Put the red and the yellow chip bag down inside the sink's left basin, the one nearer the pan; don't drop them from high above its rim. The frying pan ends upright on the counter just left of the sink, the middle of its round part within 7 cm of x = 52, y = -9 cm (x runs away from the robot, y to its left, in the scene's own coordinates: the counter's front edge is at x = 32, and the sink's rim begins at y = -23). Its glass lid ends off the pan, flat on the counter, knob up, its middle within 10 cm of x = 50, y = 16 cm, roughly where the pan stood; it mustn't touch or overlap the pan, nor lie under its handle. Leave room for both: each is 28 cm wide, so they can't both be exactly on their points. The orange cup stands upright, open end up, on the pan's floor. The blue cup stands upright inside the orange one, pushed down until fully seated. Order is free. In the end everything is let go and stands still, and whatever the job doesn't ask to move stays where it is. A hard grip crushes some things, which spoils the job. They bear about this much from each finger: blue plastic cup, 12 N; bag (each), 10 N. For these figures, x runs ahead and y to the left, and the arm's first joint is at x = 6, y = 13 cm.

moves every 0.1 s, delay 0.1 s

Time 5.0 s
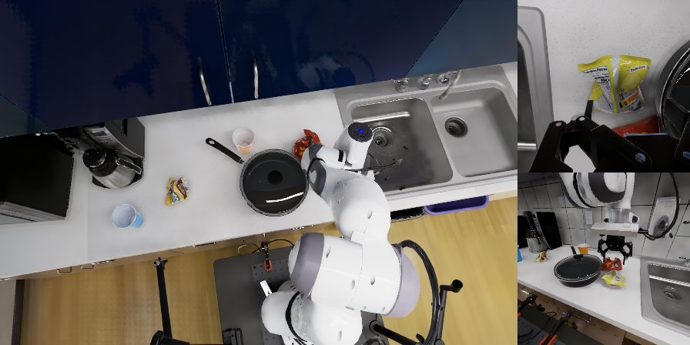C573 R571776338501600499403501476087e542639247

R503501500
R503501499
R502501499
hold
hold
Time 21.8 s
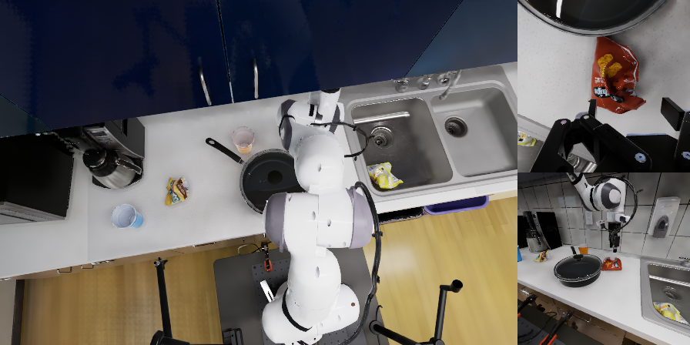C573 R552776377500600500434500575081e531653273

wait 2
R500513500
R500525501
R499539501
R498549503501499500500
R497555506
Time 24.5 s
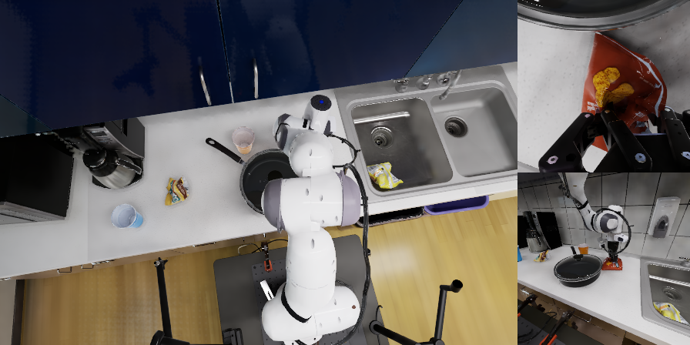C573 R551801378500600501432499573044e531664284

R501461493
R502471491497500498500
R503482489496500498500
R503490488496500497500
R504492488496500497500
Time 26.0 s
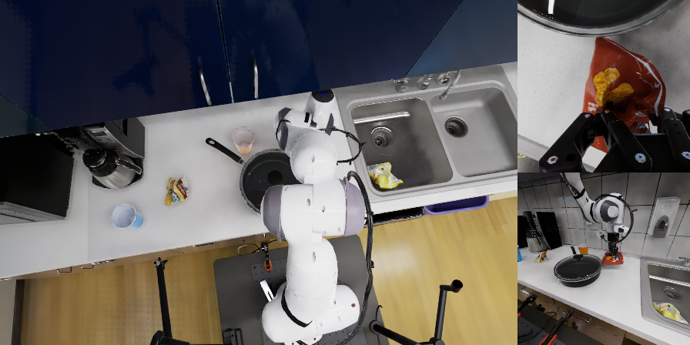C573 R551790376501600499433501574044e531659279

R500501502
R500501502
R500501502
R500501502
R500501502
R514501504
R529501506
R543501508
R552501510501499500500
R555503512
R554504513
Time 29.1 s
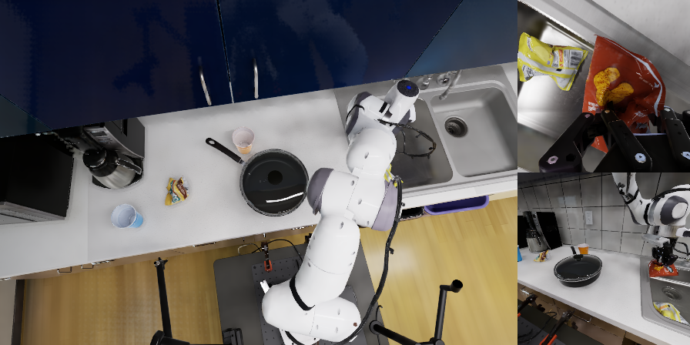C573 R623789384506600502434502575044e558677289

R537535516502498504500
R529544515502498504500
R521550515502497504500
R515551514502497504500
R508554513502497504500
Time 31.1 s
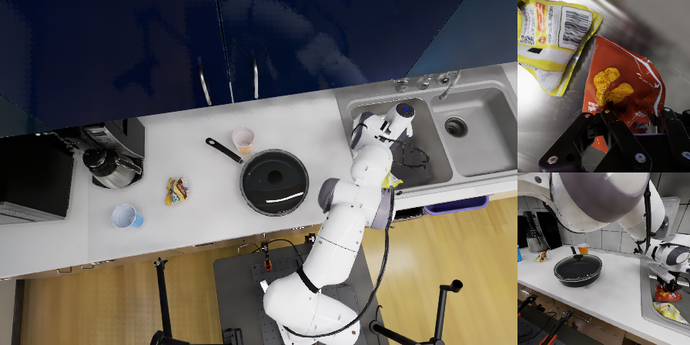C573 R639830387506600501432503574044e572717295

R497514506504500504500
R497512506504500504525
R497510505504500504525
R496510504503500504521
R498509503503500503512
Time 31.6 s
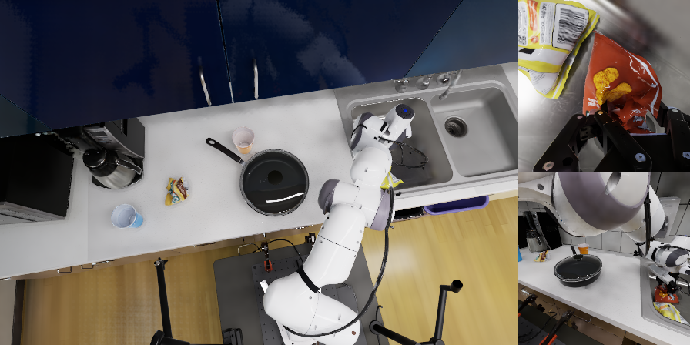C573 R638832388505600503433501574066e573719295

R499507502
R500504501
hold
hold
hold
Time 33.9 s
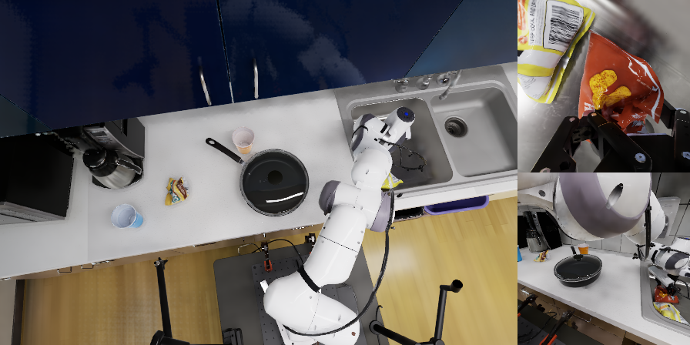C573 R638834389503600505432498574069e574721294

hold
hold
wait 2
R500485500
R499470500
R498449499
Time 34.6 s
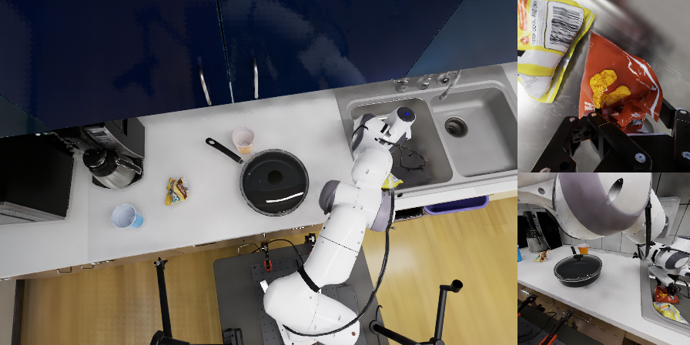C573 R638832389503600505433498574069e573718294

R497432498
R495422495
R493418491
R489419488496498502500
R488421486496498502500
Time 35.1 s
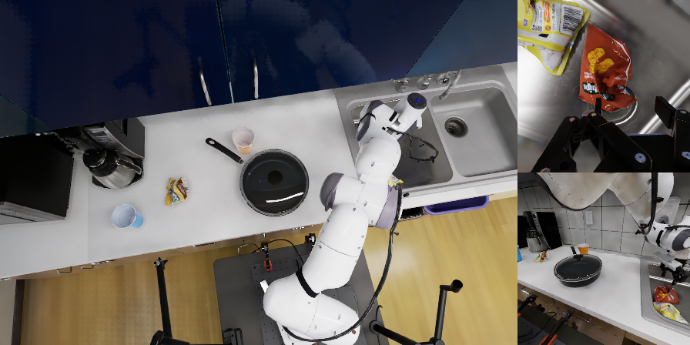C573 R638808392504600508433497574069e570701294

R481424485496495501500
R476427483496492500500
R462434481495487499480
R452440480495484499480
R447455479495482499483
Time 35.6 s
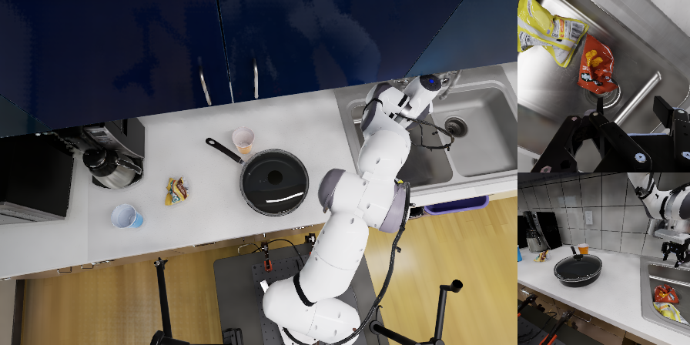C573 R629778390503600507426497567055e563679289

R448468479495482499494
R451477479496482499500
R469486483497487499500
R470491486498487498500
R469493489499485497500
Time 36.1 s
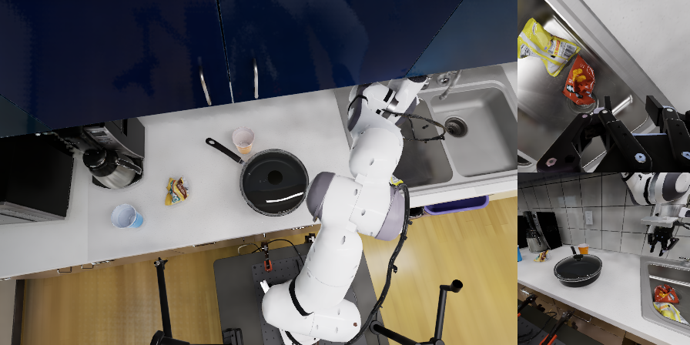C573 R610770384500600504415498552048e554665282

R465494492500483497500
R459493493500482497500
R458492494500482497500
R460492494500482497500
R460492494501482497500
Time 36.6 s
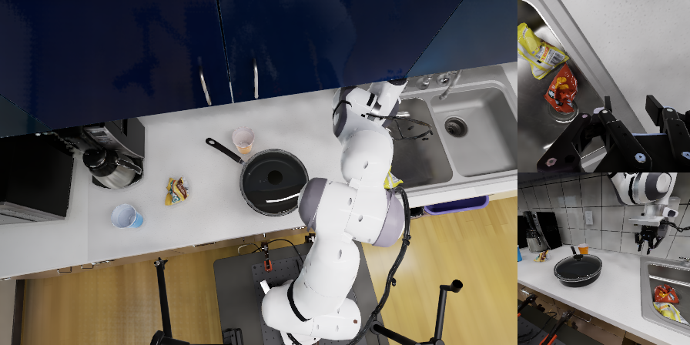C573 R593770380500600502406499533048e549658277

R461492495501482497500
R463492495501482497500
R462492496501482497500
R462491497502482497500
R463491498502482497500
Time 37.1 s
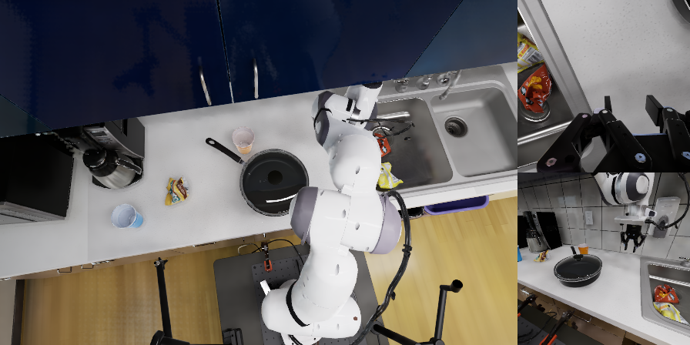C573 R575770376499600501401499511048e544653272

R463491499502482497500
R463491499502482497500
R465491500502482497500
R464491501502482497500
R464490502502482497500
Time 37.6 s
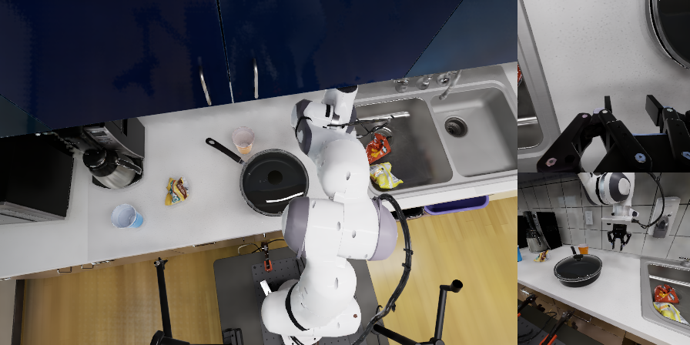C573 R559771372499600500400499491048e540649268

R464490503502482498500
R464490504502482498500
R464490504503482498500
R465491505503483497500
R464491505503483497500
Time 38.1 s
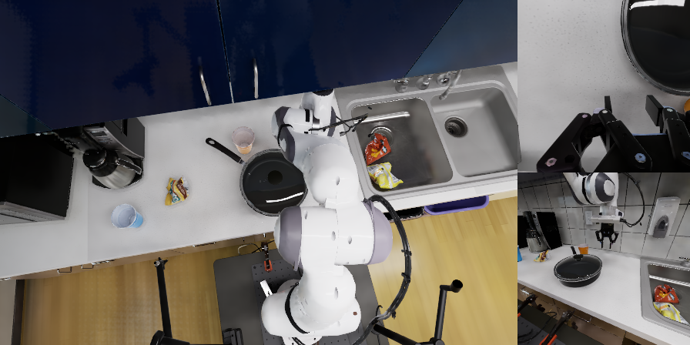C573 R539771368499600499406498467048e536647264

R462490505503483498500
R463490506503483498500
R463490507503483498500
R463490508503483498500
R461491508503483498500
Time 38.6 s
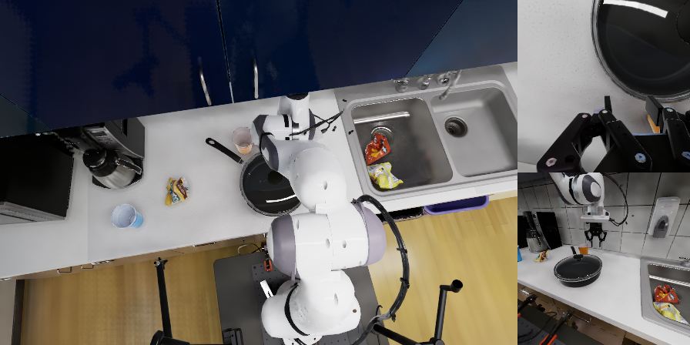C573 R522771364499600498415498447048e533646262

R474491511503488498500
R474491511503488498500
R472491511504488499500
R465491510503486499500
R472491511504490499500
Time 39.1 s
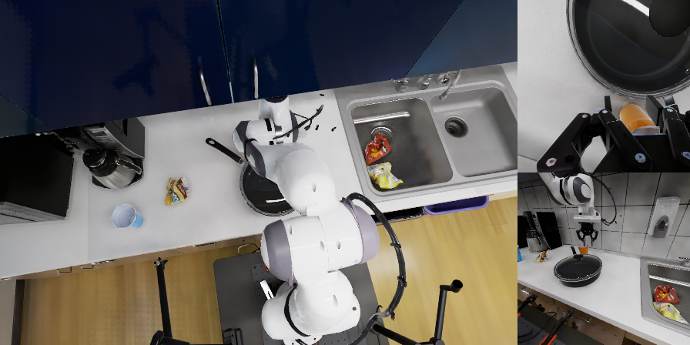C573 R508771361499600497425497434048e530645261

R470491512504490499500
R468492512504489499500
R463493511503488499500
R471493513503491499500
R469494514503492499500
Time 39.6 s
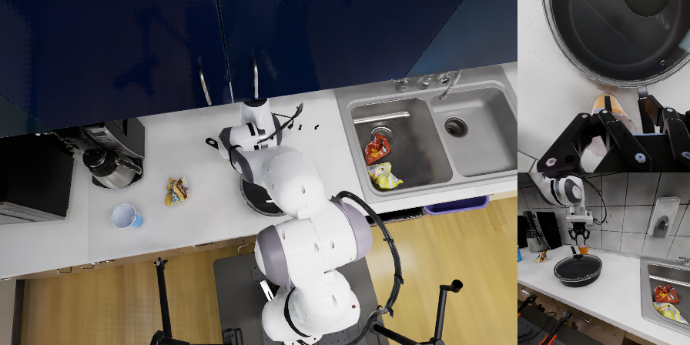C573 R494771357499600497435497424048e527645260

R471494516503492499500
R471495517503493499500
R473496519503494499500
R478496521503495499500
R481496524503496499500
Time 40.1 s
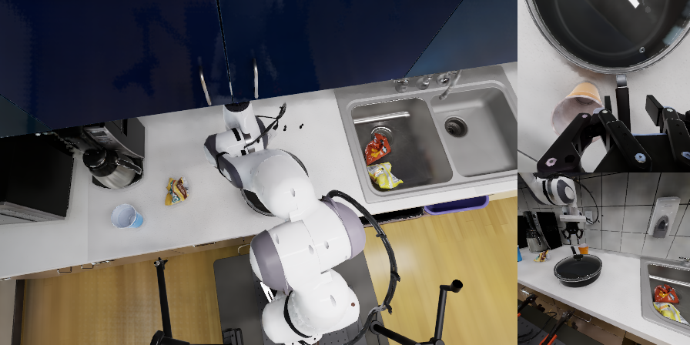C573 R484771354499600497442497419048e524646260

R484496525503497499500
R486496525503498499500
R487496525503498499500
R488496525503499500500
R488496525503499500500
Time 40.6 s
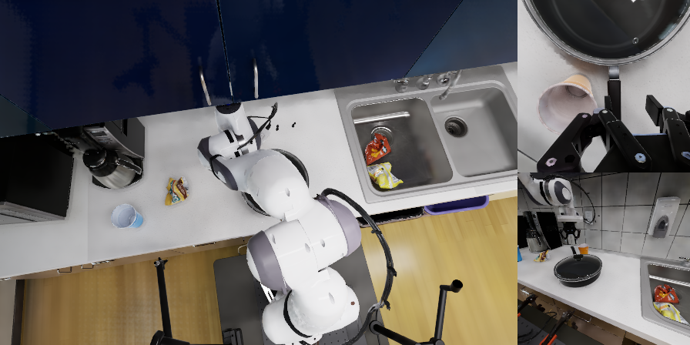C573 R479771353500600498445498416048e523646260

R488496525503499500500
R490495525
R492495526
R494495526503500499500
R496495527503501499500
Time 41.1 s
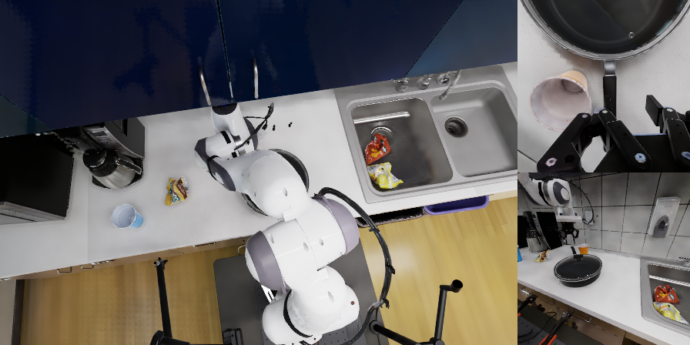C573 R477771353499600498447498415048e522647261

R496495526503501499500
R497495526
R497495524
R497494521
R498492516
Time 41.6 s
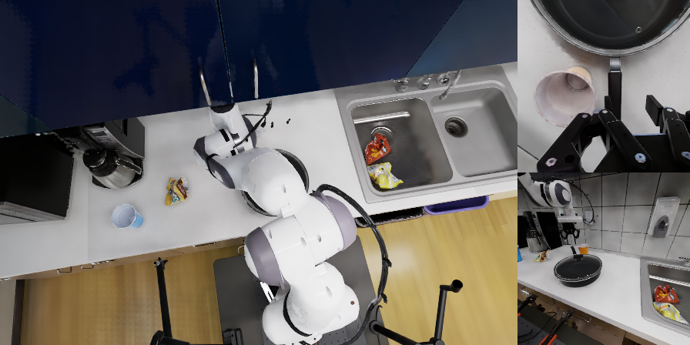C573 R476772357501600499447500415048e522648263

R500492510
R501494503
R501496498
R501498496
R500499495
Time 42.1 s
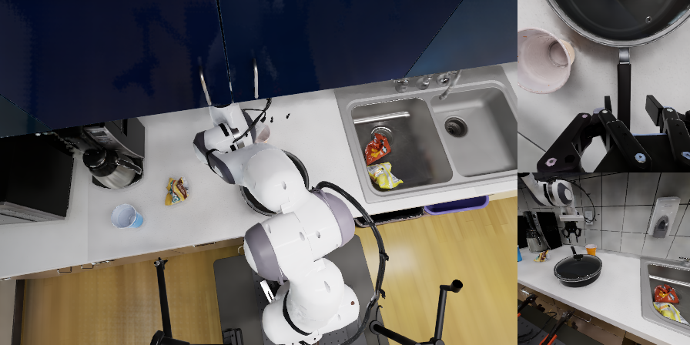C573 R476770360500600501446501416048e521649264

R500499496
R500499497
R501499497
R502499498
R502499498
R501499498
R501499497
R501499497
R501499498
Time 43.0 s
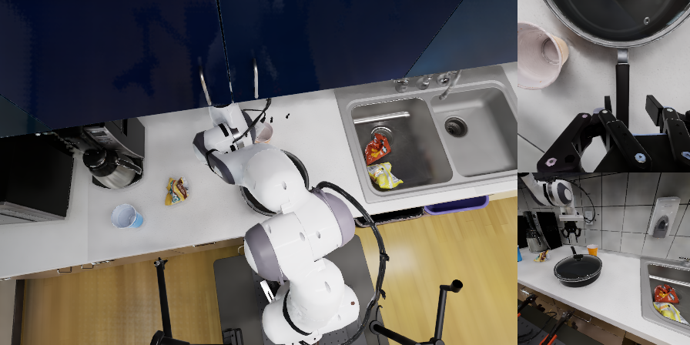C573 R475770360500600500446500416048e522649264

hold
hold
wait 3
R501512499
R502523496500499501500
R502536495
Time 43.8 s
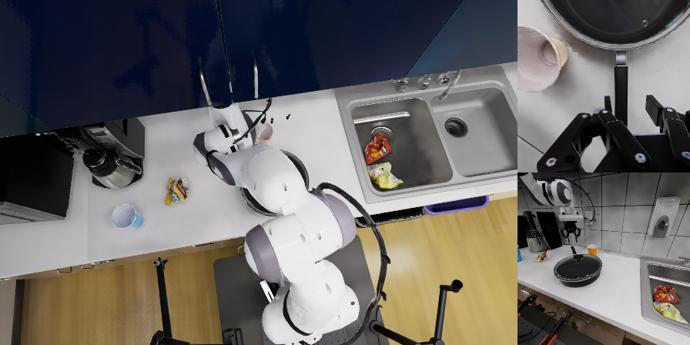C573 R476771358501600499446500416048e522649264

R502544497
R500537501
R498536505
R497532508
R497530509
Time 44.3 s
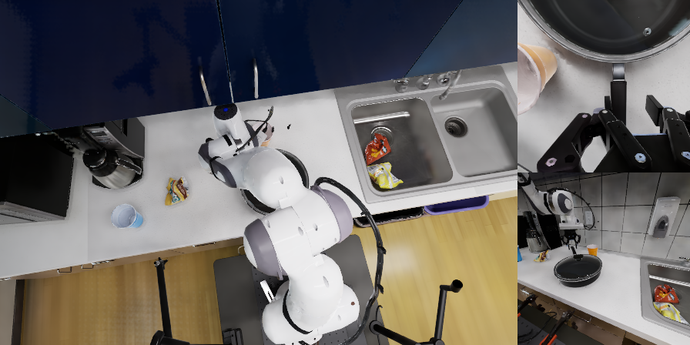C573 R477783355500600499447499415048e521651267

R497528510
R498523510
R498520510
R498517510
R498516510
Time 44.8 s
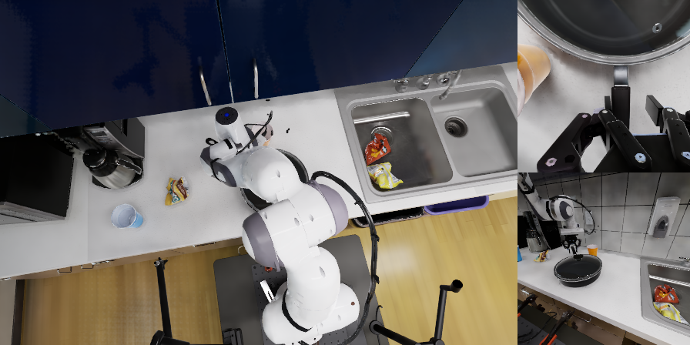C573 R477790355500600498447499415048e520654271

R499516511
R499516511
R499517511
R499514511
R498511511
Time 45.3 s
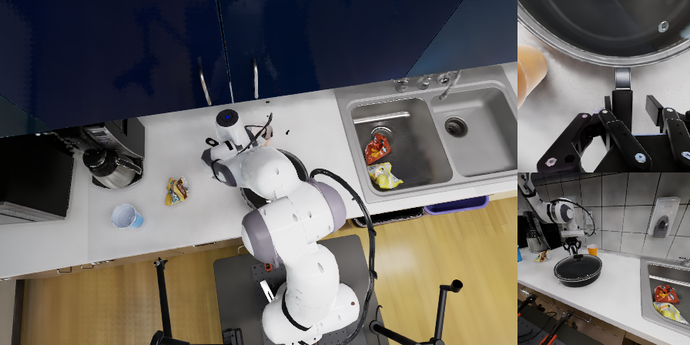C573 R477793355500600498447498415048e520655272

R498509511
R498507511
R498507511
R498507511
R498507510
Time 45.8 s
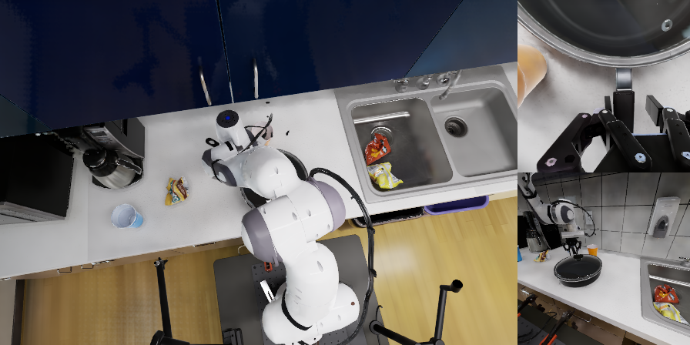C573 R477794356499600499447499415048e519656273

R498505507
R498503504
R498501502
hold
R500498499
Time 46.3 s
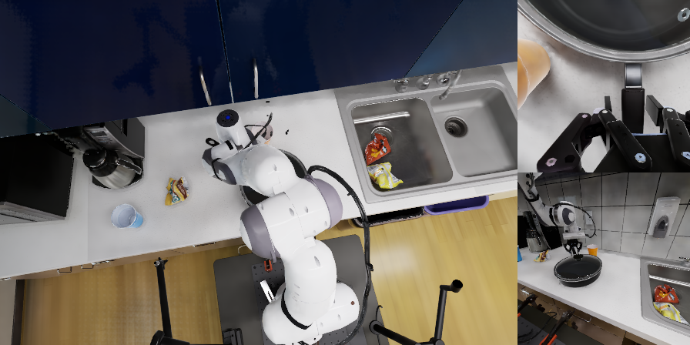C573 R476796358499600500447500415048e519657275

R501498498
R501498498
R502499498
R501499498
R501498498
R501498498
R501498498
R501499498500499500460
R501499498500499500460
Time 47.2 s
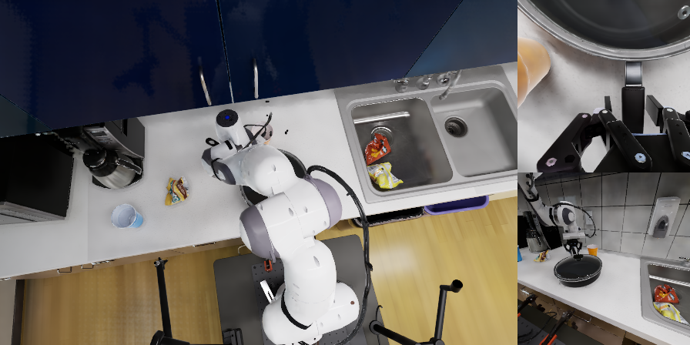C573 R476796358500600500447500415045e518657275

R501499498500499500460
R501499498500499500466
R501499498500499500475
R501499498500499500475
R501499498500499500475
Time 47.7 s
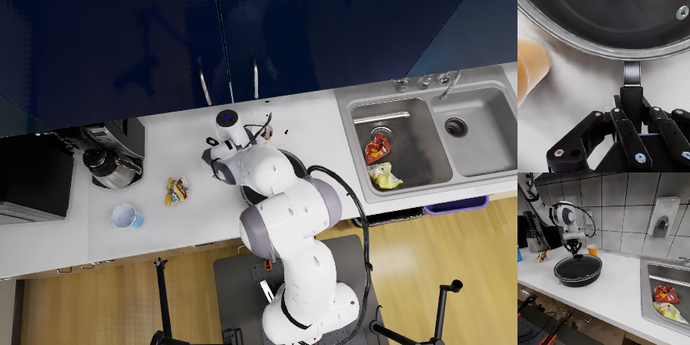C573 R476796358500600500447500415026e518657275

R501499498
R501499498
R501499499
hold
R503495498
R505491497500498500490
R514487494500495500490
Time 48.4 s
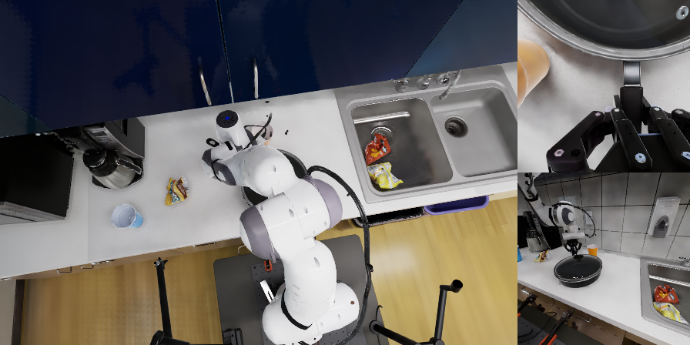C573 R477795357500600500448500415026e519656274

R522483491500492500490
R534483489500490500490
R543483488501488501490
R534486492501491501490
R536488493501491501490
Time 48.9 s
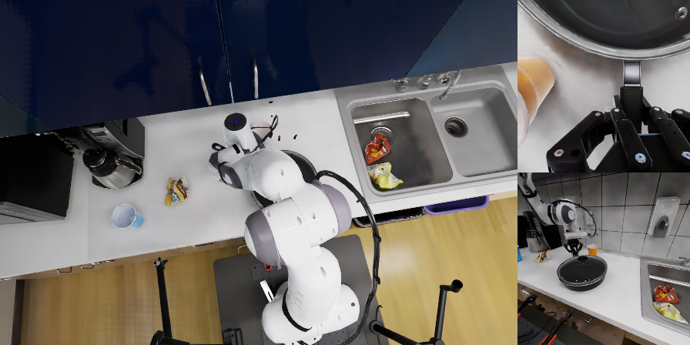C573 R488794352501600499458499409026e523652270

R536489494502492502490
R527490497502493502490
R532490499502494502490
R536490501502495502490
R528490504502496502490
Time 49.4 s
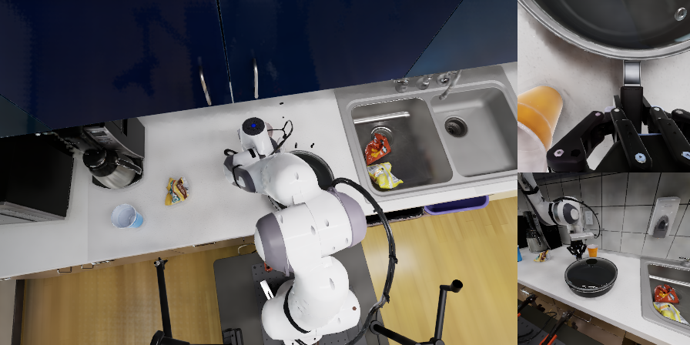C573 R501793348502600498465499406026e528649267

R533490506502497502490
R537490508502497502490
R529490509502498502490
R531492511502499502490
R529493512503499502490
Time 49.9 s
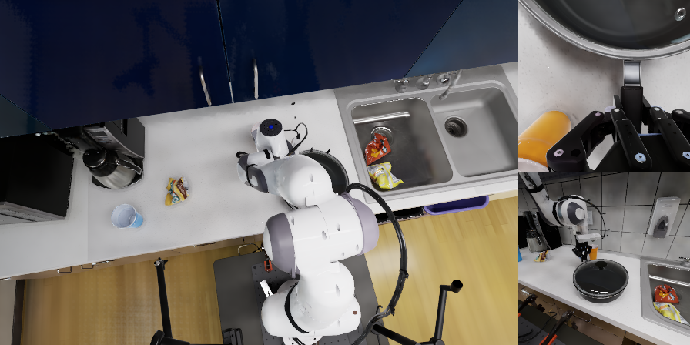C573 R513793347502600498469498405026e532648265

R528495512503500502490
R521495512503500502490
R518495513502500502490
R515496514502501502490
R513496515502501502490
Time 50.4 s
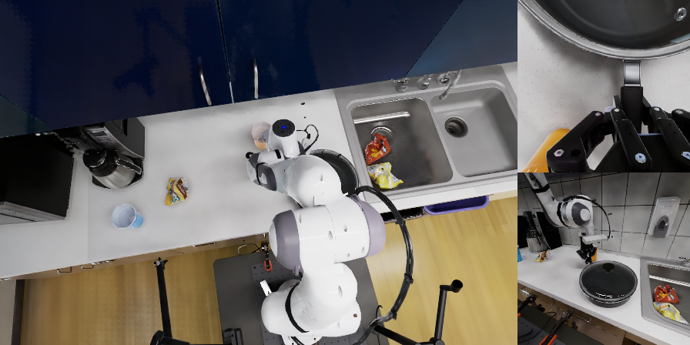C573 R522794347502600498470499405026e534648265

R512497515502501502490
R512498515503501503490
R508498515503501503490
R507500515502501503490
R506501515502501502490
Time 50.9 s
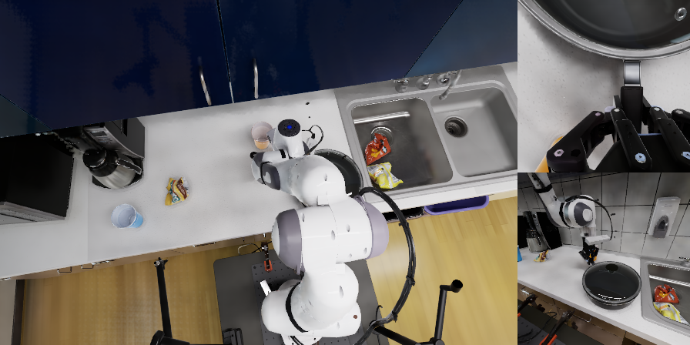C573 R526794348502600498470499405026e536648265

R506503516502501502490
R505503516502501502490
R504502516502501502490
R503501516502501503490
R502501516503501503490
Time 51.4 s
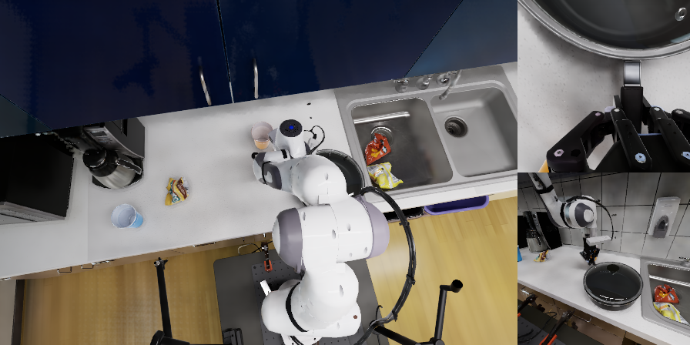C573 R527795347502600498470499405026e536648265

R502500516503501503490
R501500516503501503490
R501500515502501502490
R500500513
R498500510
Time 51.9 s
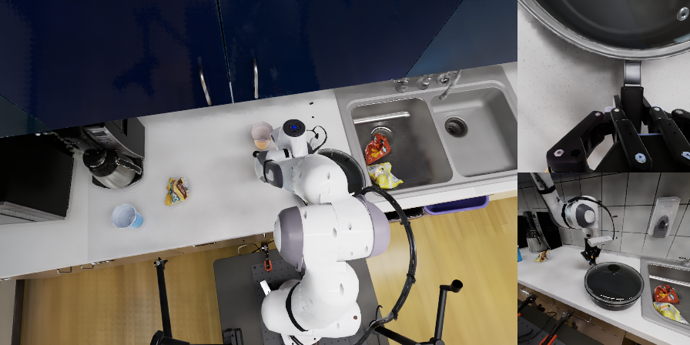C573 R528795350500600499468500405026e537648266

R497499507
R497499504
R497498501
R497498499
R497499498
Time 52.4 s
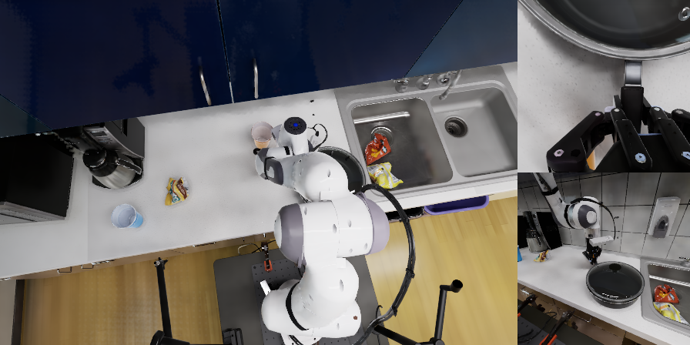C573 R528795352500600500469500405026e537649267

R497499498
R497499498
R497499498
R497499498
R498499498
R499499498
R500499498
R500499498
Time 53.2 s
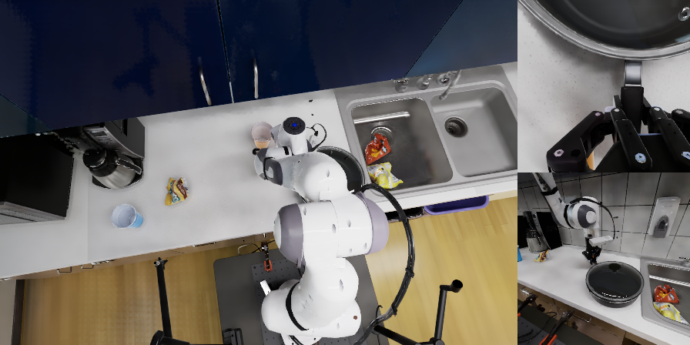C573 R527795352500600500470500405026e537649267

R500499498
R500499498
R500499498
R500499498
R500499498
R500499498
R500499498500501500525
R500499498500501500525
R500499498500501500525
R501501497499501500517
R502506495498501500507
